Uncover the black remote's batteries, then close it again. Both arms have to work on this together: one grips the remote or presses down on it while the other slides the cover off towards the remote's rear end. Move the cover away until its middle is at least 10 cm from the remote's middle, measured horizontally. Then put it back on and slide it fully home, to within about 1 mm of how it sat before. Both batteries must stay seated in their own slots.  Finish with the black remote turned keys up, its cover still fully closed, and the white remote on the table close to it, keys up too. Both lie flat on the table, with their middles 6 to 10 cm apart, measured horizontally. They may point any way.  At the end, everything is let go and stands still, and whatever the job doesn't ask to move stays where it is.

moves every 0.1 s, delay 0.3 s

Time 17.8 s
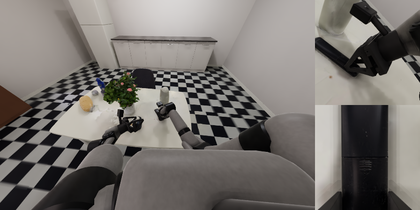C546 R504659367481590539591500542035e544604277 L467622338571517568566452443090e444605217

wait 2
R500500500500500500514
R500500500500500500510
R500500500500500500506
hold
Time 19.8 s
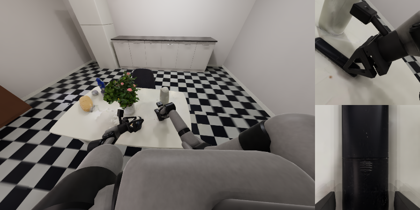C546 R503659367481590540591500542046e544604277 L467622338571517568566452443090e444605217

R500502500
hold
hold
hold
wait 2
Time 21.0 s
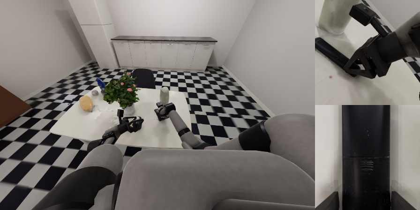C546 R503660367481590539591501542039e544604277 L467622338571517568566452443090e444605217

R500500500500500500495
R500500500500500500495
R500500500500500500505
hold
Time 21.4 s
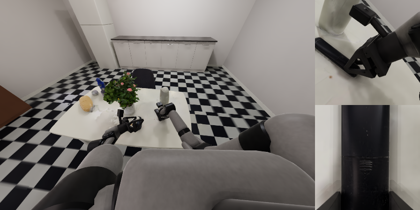C546 R503660367481590539591501542037e544604277 L467622338571517568566452443090e444605217

hold
R500499500500500500514
R500498500500500500511
R501492500500500500507
R501486500
R500489500
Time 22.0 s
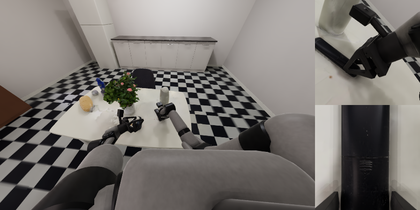C546 R503660367481590539591500542044e544604277 L467622338571517568566452443090e444605217

R499496499
R499502499
R499505499
R499505499
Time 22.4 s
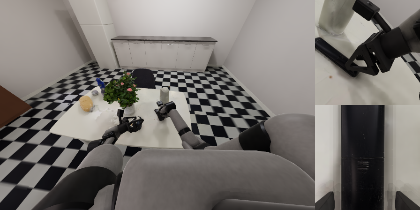C546 R504657367481590540591500542047e544604277 L467622338571517568566452443090e444605217

R499504500
R500504500
R500503499
hold
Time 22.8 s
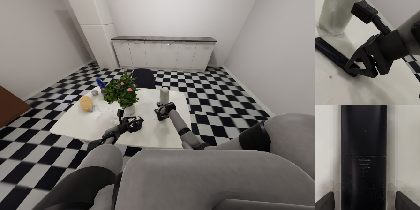C546 R504659367481590539591500542047e544604277 L467622338571517568566452443090e444605217

hold
hold
R500500500
R500501500
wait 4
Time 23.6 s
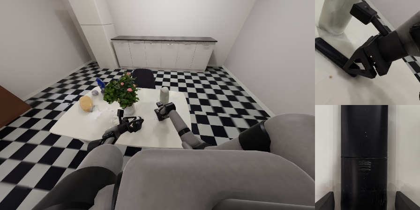C546 R504659367481590540591500542047e544604277 L467622338571517568566452443090e444605217

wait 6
R500500500500500500495
R500500500500500500495
R500500500500500500490
R500500500500500500490
R500500500500500500490
R500500500500500500490
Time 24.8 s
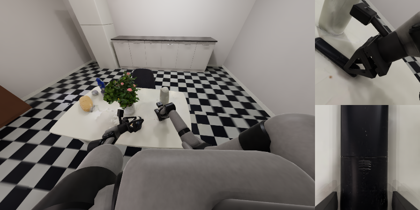C546 R504660367481590539591500542041e544604277 L467622338571517568566452443090e444605217

R500500500500500500495
R500500500500500500495
R500500500500500500495
R500500500500500500505
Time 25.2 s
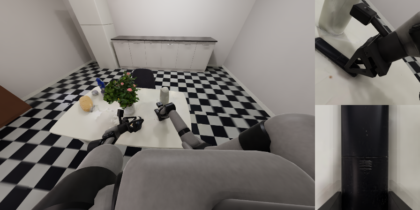C546 R504660367481590539591500542036e544604277 L467622338571517568566452443090e444605217

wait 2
R500496500 L502500499500500499476
R501491499 L503500499500501497476
R503480495500500503500 L506499498499502494488
R503469493500499506500 L510499496498502492500
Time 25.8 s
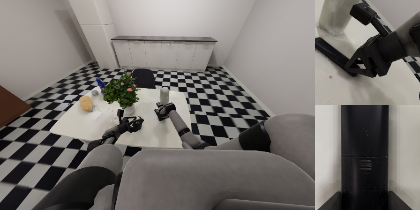C546 R504660367481590540591500542036e545604277 L467622338571517568566452443084e444605217

R503465490499498511500 L511499495498502491500
R505466487499497515500 L511498496498502490500
R506476490499499511500 L508500497498501492500
R505486486498498512500 L508501496498501492500
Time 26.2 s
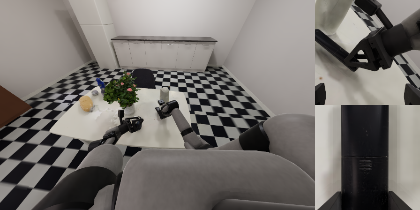C546 R505651366476589540590505543036e547605275 L469621337574513566562447442064e444606217

R500487479498497517500 L511499495498502490500
R504485477499498519500 L513500494497503488500
R503488477498497518500 L512500495497503488500e501500499
R500489477498496519500e520506477 L512500495498502489500e501500499
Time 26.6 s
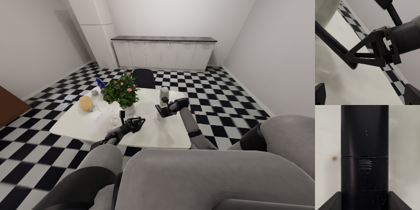C546 R507640360456581539585525545036e554608270 L474620335577505564553438442064e446606217

R501487479500497519500e520505476 L512500495498502490500
R502487478500498518500 L512500494498503489500
R501487476499497519500 L512499495498503489500
R500486477499497520500 L512499495497502489500
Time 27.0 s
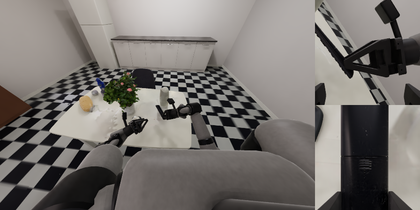C546 R508636353437569536576545547036e560611261 L478619333579496562542430442064e447607217

R501486478500497519500 L512498495497502488500
R500485477499497519500e514500476 L512499494497502488500
R500485477499497519500e514499477 L513500494498502489500
R503486479500497518500 L512499495498502489500
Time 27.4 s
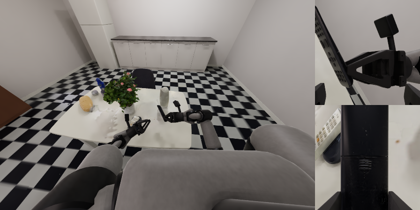C546 R509631345420550534560563549036e565612251 L483618331580487559529423443064e449607217

R501486477500497519500 L512499495497502488500
R501485477499497519500 L512499495497503488500
R500485479499497518500 L511499495498503489500e500500500
R500489487500498512500 L506500497499501493500e497499500
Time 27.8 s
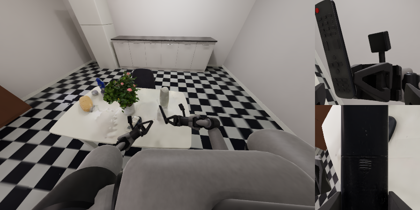C546 R510626337409527531540576551036e569613242 L488618329579477557516418445064e451608216

R500491489500498510500e507497490 L505500498499501495500
R501490489500498510500e508497491 L504500498499501496500
R501493489499498509500 L505501498499501496500
R500494490499499508500 L504500498499501496500
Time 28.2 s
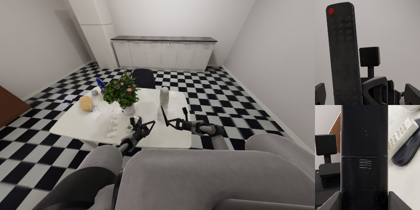C546 R511622330404508528522583551036e569612235 L492617328577468556504416447064e452608216

R500494493500499507500 L503500498499501496500
R500493493500499507500 L502500498499501497500
R500493493500499507500 L503501499499501497500
R501493492500499507500e505497494 L503501499499500497500
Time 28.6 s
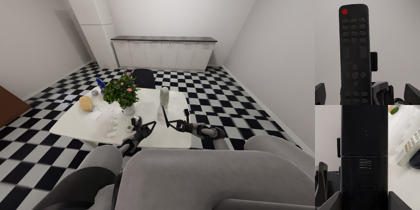C546 R511620327404498527512585551036e571612232 L494617327576466555500415447064e453609216

R500495495500499504500e506497496 L502501499e495498500
R500498497 Le494498500
R499498499 L501503499
R499497499 L500503500
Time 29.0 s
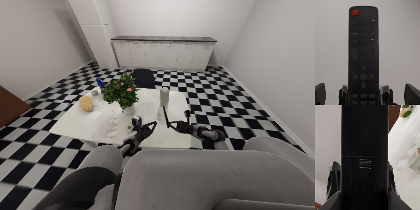C546 R512618324404490525505586552036e571611230 L495616327575463555496415448064e452609216

R499497499 L500503500
R499497499 L500502500
R499498499
hold
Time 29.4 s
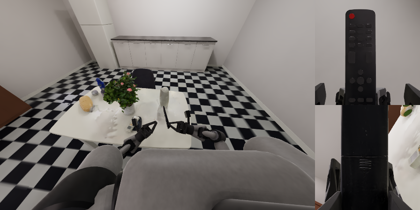C546 R512618324404490525505586551036e572611230 L495616327575463555496415448064e452608216

hold
L509497506500500499490
L518494512500499499490
L520491515500499499494
L515490515
L512491512
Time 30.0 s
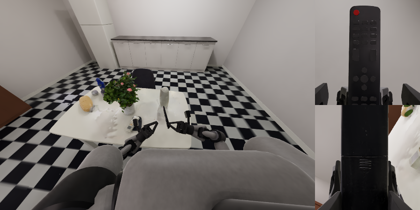C546 R512618324404490525505586551036e572611230 L497617327575464555495414450057e452609217

L510493510
L508494509501498500500e498501506
L506495507e496500505
L505497504
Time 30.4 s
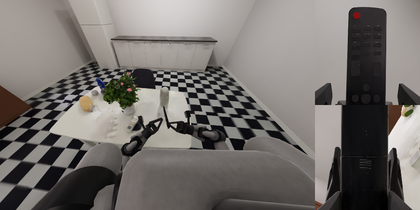C546 R512618324404490525504586551036e572611230 L504614331574463556495414450054e455610220

L504497504
L505497505
L505496506
L504496505
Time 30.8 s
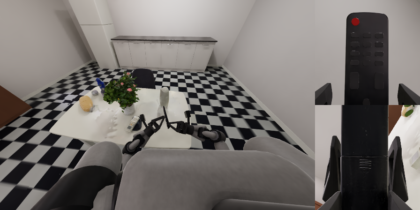C546 R512618324404490525504586551036e572611230 L507613334573463557495414449054e455611222

L501496504e495500504
L500498503e494499503
hold
hold
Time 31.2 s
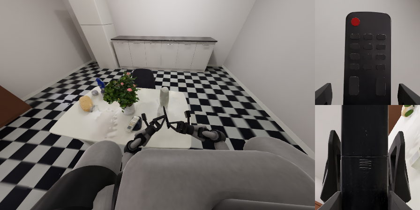C546 R512618324404490525504586551036e572611230 L509612335573463557496414449054e455611223

hold
hold
L500498500500500500460
L500498499500500500460
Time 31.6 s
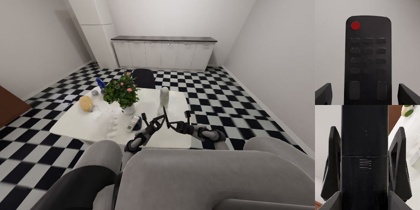C546 R512618324404490525504586551036e572611230 L509612335573463557496414449054e454611224

L500498499500500500461
L500498499500500500464
L500498500500500500464
L500498500500500500464
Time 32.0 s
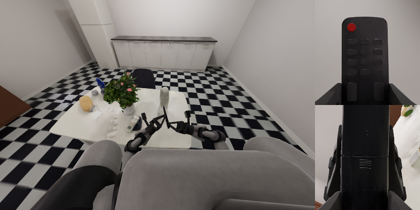C546 R512618324404490525505586551036e572611230 L509612336573463557495414449038e454611224

L499498500
L499498500
L500498500
hold
hold
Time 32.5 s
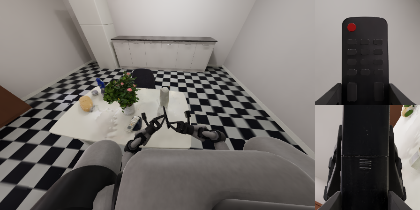C546 R512618324404490525504586551036e572611230 L509612336573463557496414450038e454611224

hold
R500501498
R501503496
R501505494
R501507492
R501506492
R501506492
R501506494
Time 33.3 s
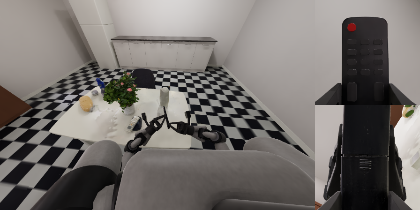C546 R512618323404489526504585552036e572611229 L509612335573463557495414450037e454611223

R501505496e507496496
R500504498e507497498
R500503499
R500503500
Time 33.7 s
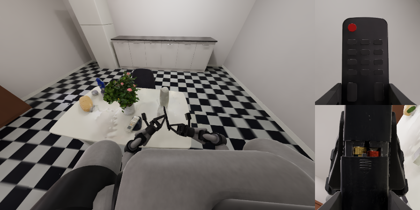C546 R512619321404489525503585552036e573610227 L509612335573463557495414450037e454611223

R500502500
R500502500
R500502501
hold
hold
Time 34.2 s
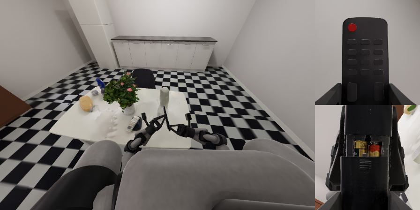C546 R512619320404489525503585552036e575610226 L509612335573463557495414450037e454611223

R503501500
R506501500
R518501498
R529502496
R530504493
R525505492
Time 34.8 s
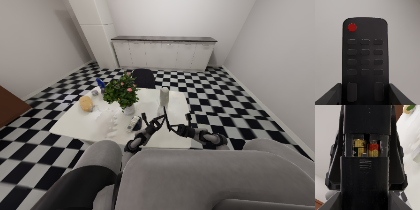C546 R514619320404489525504585552036e575609226 L509611335573463557495414450037e454611223

R521504493
R517503495e513492495
R514501496e512493496
R510502497
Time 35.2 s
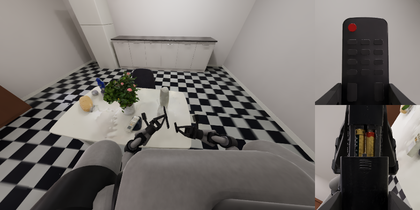C546 R526621318404490525505585552036e580606224 L509611335573463557495414450037e454611223

R508501498
R508500498
R510501498
R509501497
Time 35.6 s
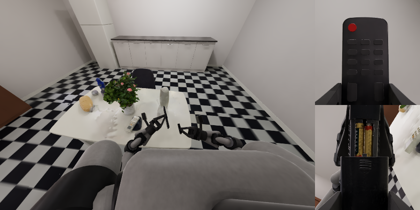C546 R529621317404490525504585552036e583604222 L509611335573463557495414450037e454611223

R508501497
R508501498
R505500499
R503500500
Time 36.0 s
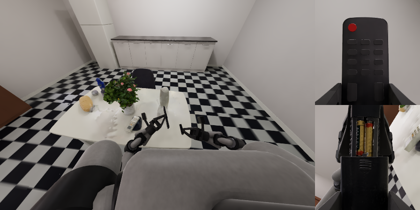C546 R532621316404490525504585552036e584604222 L509612335573463557495414450037e454611223

hold
hold
hold
hold
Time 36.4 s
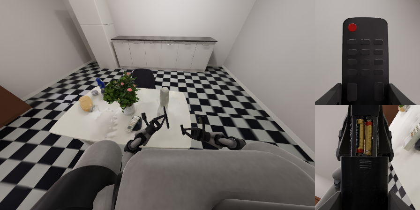C546 R533622316404490525504586552036e585603221 L509612335573463557495414450037e454611223

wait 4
R489498503
R478497507
R471495509
R475493510
